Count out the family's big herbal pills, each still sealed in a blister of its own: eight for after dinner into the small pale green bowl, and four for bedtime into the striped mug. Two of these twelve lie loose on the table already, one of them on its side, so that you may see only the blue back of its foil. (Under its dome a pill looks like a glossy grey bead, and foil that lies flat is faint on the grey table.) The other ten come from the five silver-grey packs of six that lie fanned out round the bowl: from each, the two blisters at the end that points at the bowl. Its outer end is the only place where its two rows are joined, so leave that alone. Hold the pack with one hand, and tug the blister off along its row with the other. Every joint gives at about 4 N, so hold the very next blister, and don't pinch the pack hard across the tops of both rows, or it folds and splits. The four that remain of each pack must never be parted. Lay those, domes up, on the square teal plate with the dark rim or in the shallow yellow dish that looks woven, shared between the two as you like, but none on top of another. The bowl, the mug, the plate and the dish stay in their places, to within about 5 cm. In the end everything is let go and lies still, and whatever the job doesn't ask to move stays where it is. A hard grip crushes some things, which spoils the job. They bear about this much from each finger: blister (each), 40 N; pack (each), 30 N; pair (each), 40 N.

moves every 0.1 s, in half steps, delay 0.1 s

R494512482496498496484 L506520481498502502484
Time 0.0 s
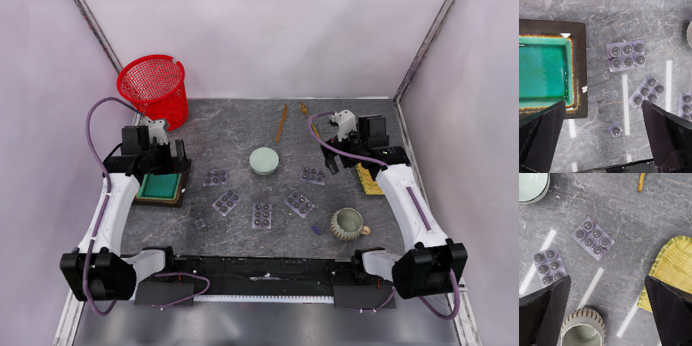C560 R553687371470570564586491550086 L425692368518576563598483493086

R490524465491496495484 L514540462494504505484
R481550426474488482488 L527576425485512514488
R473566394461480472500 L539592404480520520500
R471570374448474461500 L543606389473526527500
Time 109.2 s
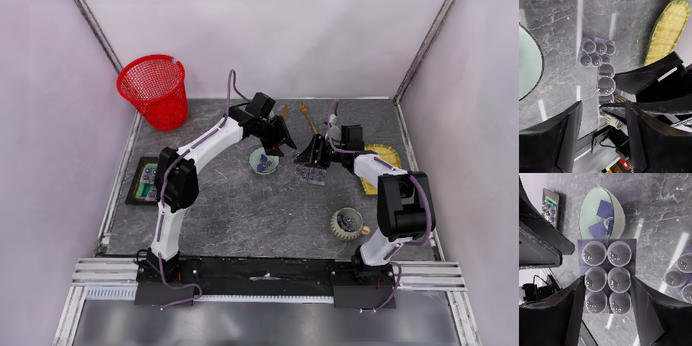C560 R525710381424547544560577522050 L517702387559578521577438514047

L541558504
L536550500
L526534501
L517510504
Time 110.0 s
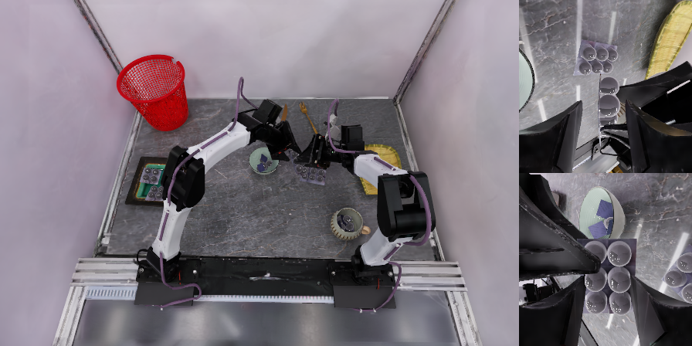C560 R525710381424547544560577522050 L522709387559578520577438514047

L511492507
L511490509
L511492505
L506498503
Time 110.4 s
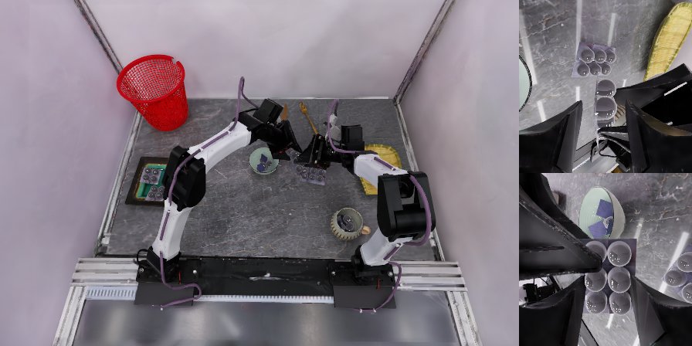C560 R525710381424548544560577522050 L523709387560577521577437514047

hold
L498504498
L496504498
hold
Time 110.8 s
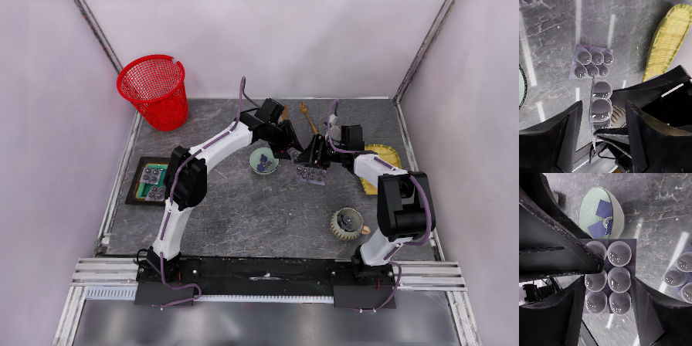C560 R526710381424548544561577522050 L524709388560577522577437514047

hold
L498502496498500500495
L500506496500500500495
L500506496500500500492
L500506496500500500492
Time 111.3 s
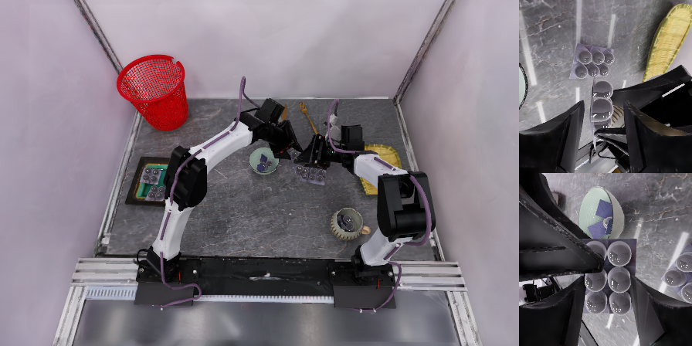C560 R526710381424548544561577521050 L523709388559578522577437514043

L500506496500500500492
L500506496500500500492
L500504496500500500492
L500502496500500500492
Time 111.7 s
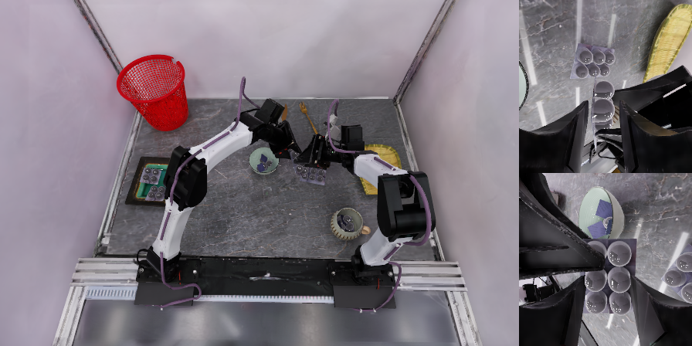C560 R526710381424548544561577521050 L523709387559578521577438514032

L502496500502500498492
L502494500502500498492
L500494500500500500492
L496494500500500500492
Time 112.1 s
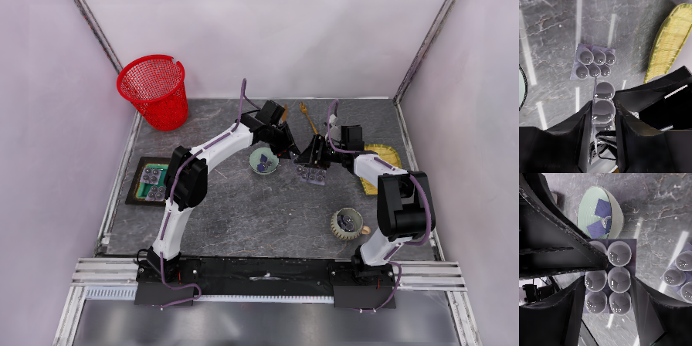C560 R526710381424548544561577521050 L524710387559578521577437514022

R498496500 L494494505500500500492
R498496500 L493494511500500500495
R498496500 L490492525500500500506
R498496500 L489490535
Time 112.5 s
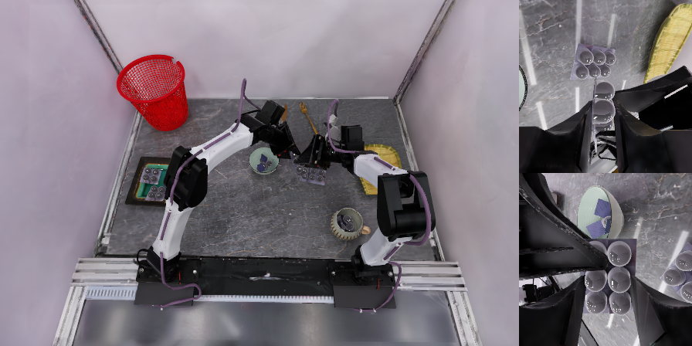C560 R526710381424548544561577521050 L524710387559578521577437514022

L478492540500502502500
L466494546
R499502494 L427504529501494526500
R499504492 L389512513499488552500
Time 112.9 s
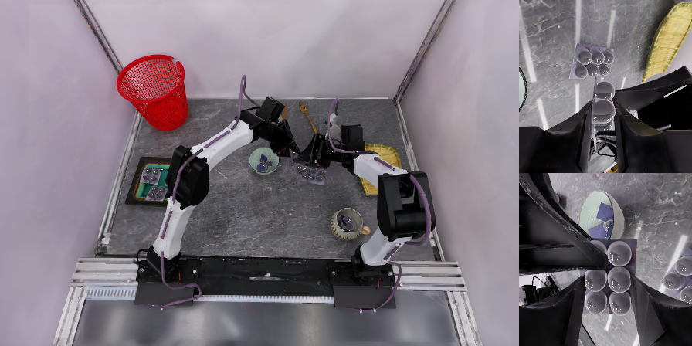C560 R525710382424547545560576523050 L523709388560578519577438514022

R501504494 L357530500497482575500
R508506499496504496500 L330550491499476593500
R513506505498506496500 L352574487498482577500
R506502503 L396576484499492548500
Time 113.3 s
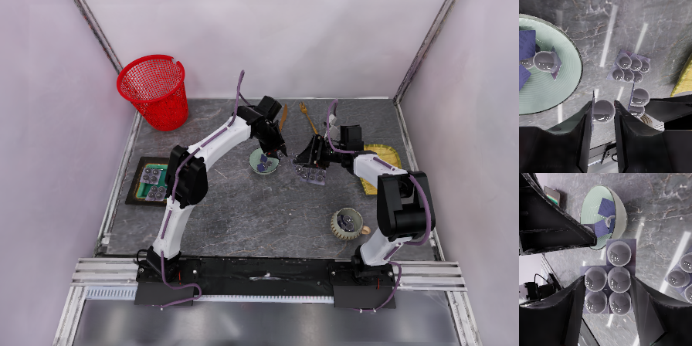C560 R525710381424548543560577521050 L509714388535591521589461522022

L437564490499498526500
R498496500 L468540501503502512500
R498496500 L492502519510502501500
R498496500 L496492520510502499500
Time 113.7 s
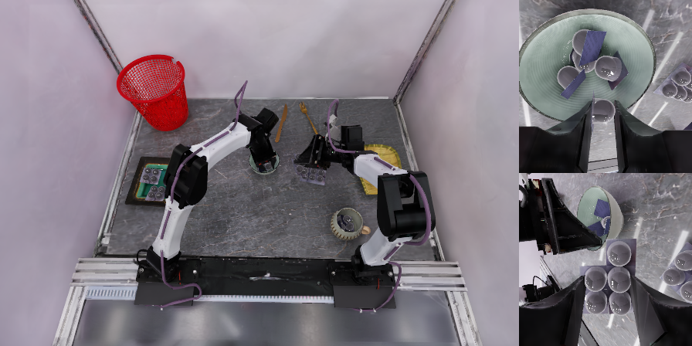C560 R526711381425549544561577520050 L500725384519597518594477526022

R498496500 L493492515506502501500
R498496500 L491490511506502501500
R498496500 L491490511
R498496500 L491490509
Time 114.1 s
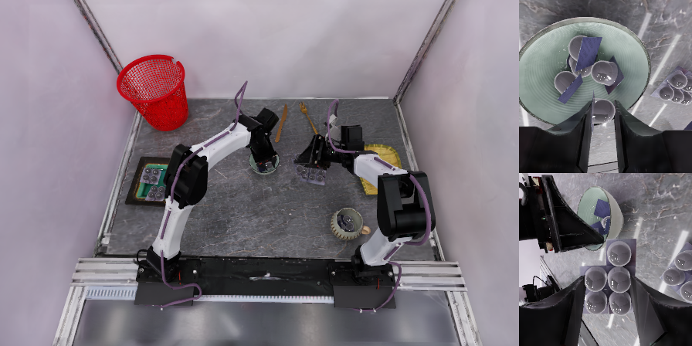C560 R526711381425549544561577520050 L500725385519596520594476525022

R498496500 L493490509
R498496500 L493490507
R498496500 L496490504
R498496500 L498490502
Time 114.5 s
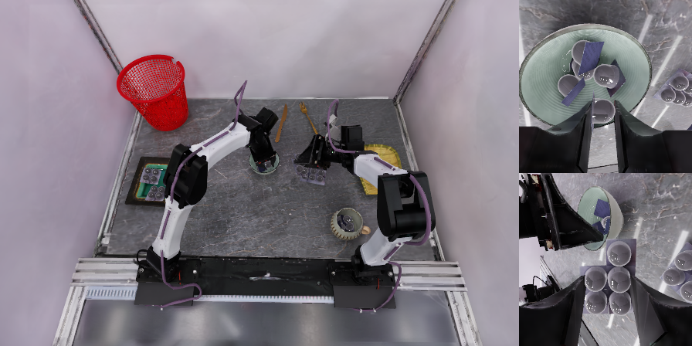C560 R526711381425549544561577520050 L499726386518596521594477524022

R498496500 L500492500
L502494500
hold
hold
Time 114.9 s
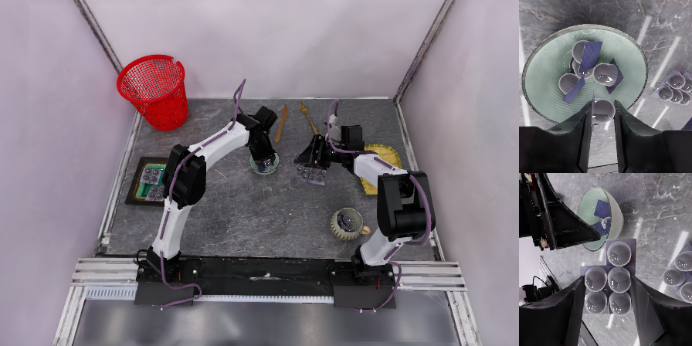C560 R526710381425548544561576521050 L499724387519596522594476524022

L500504498
L500504498
L500504498
L500504498
L500504498
hold
L500504498
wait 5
L502502500500500500525
L502502500500500500525
L502500500500500500520
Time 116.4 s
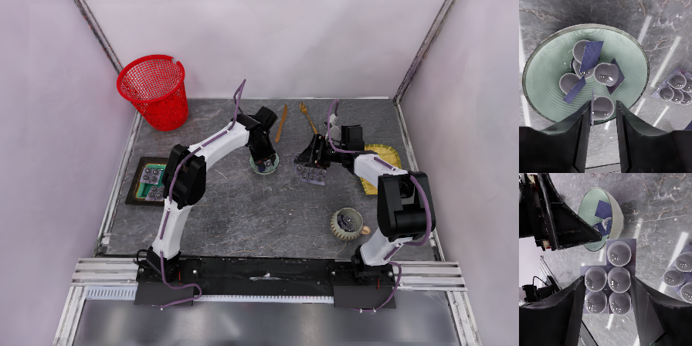C560 R526710381424548545561576521050 L499724386519596522594476524035

hold
hold
hold
hold
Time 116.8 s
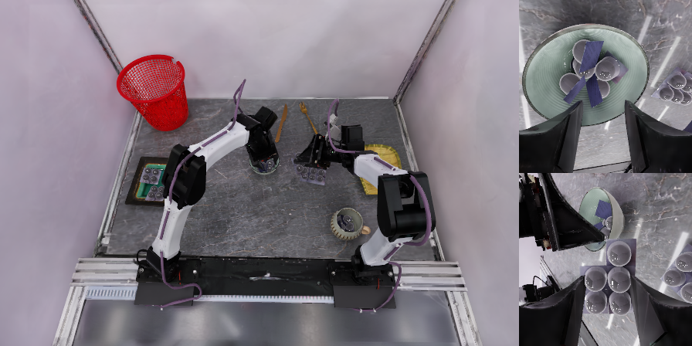C560 R526710381424548545561576521050 L499724386519596522594476524046

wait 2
L496482496
L491462493
L526430497502506478500
L559398502504510455500
L610388519507516431500
L648392533512518414500
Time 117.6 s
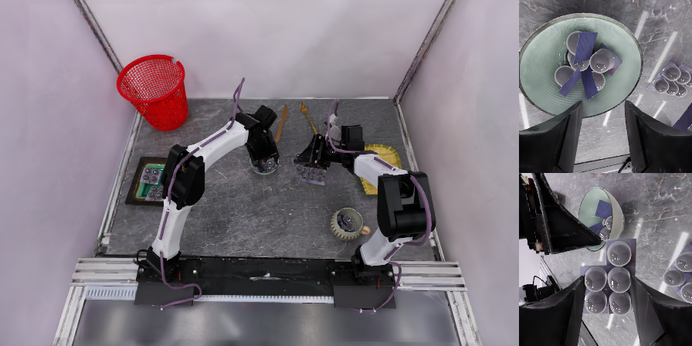C560 R526710381424548544561576521050 L501720385526595520593470522046

L649438527511516427500
L638484510507512445500
L604516500501508468500
L583538490498506480500
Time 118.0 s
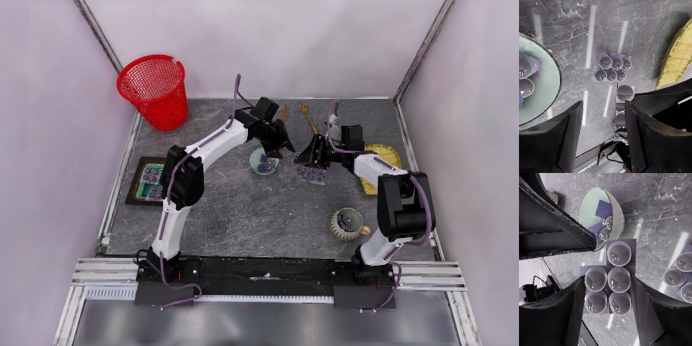C560 R526710381424548544561577521050 L518711390553581524581443515046

L555534490495504488500
L536520498497502490500
L526512501495502494500
L524508502495502494500
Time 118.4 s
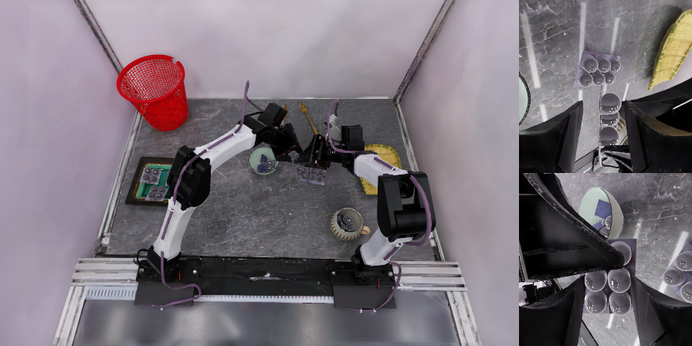C560 R526710381424548544561576521050 L525714388557579523578439514046

L524508500495502494500
L520506498496502496500
L520504496496504496500
L520504496498504496500
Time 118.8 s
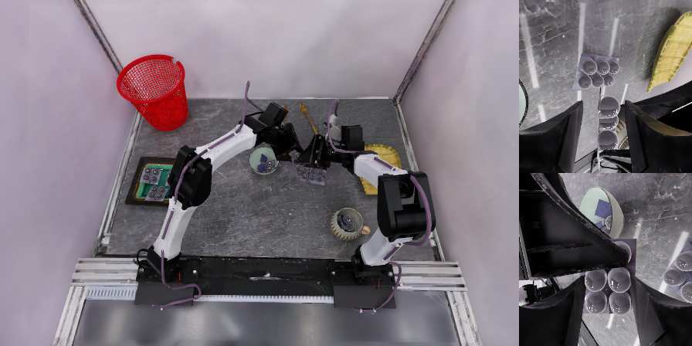C560 R526710381424548544561577521050 L525714389557578523578439515046

L518506494496504496500
L515510492496504496500
L516510494496504496500
L510506495
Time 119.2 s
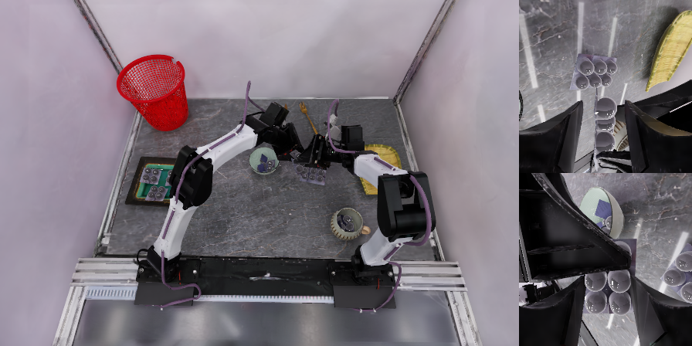C560 R526710381424548544561577521050 L527714389558578522577438514046

L508500499
L504494502
L502492502
L500496502
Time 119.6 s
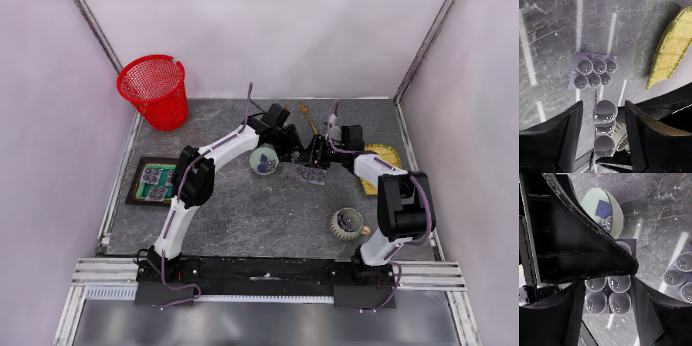C560 R526710381424548544561577521050 L528715388559578521577438514046

hold
hold
L500498502500498500495
L498500502500498500495
L498500502500498500492
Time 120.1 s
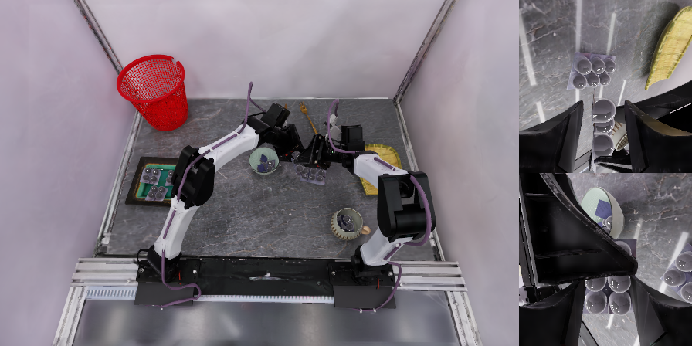C560 R526710381424548544561577521050 L528715388559578521577438514044

L498500502502500500492
L498500502502500502492
L498500500502500502492
L498500500500500502492
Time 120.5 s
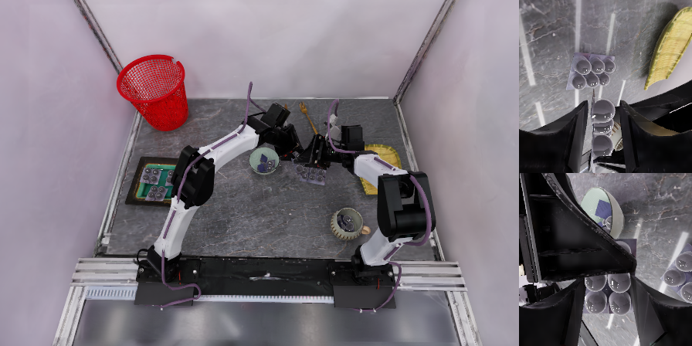C560 R526710381424548544561577521050 L528715388560578521577437515034

L498500500500500502492
L498500500500500502492
L498500500500500502492
L498500500500500502492
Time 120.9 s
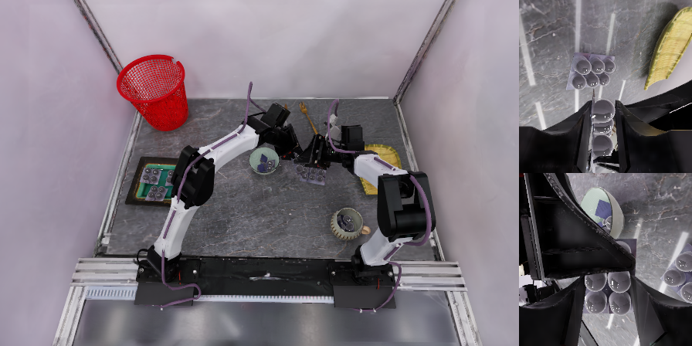C560 R526710381424548544561577521050 L528715388559578521577437515023

L498500500500500500492
L497500506500500500495
L495498513500500500495
L492498525500500500506
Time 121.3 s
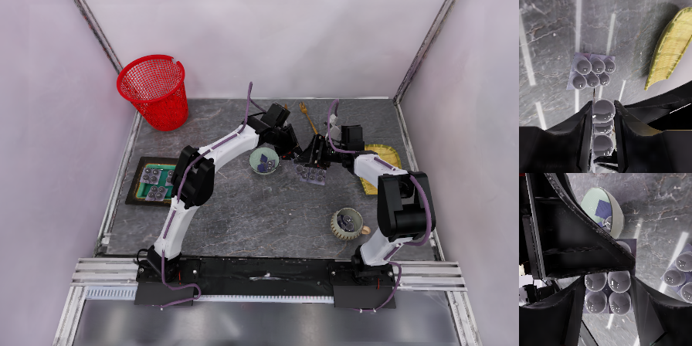C560 R526710381424548544561577521050 L528715388559578521577438515022

L492496537
L478496542502500502500
R500504496 L461496550
R524506500496500496500 L406498542501492526500
